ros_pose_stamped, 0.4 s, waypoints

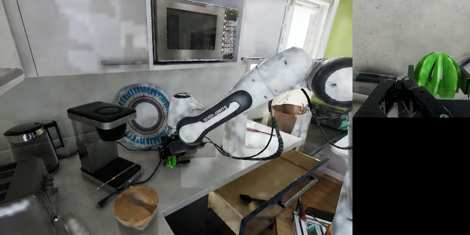R 641 -65 82, 19 -6 -98, 63 78 8, 60. Camera 324 535 568, 40 -84 -36, -90 -43 0
pose: {position: {x: 0.6405, y: -0.0647, z: 0.0822}, orientation: {x: 0.335, y: 0.937, z: 0.006, w: 0.101}}
gripper: {position: 0.0598}

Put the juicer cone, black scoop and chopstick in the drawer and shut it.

pose: {position: {x: 0.4698, y: -0.1100, z: 0.0754}, orientation: {x: 0.420, y: 0.906, z: 0.011, w: 0.051}}
gripper: {position: 0.0204}
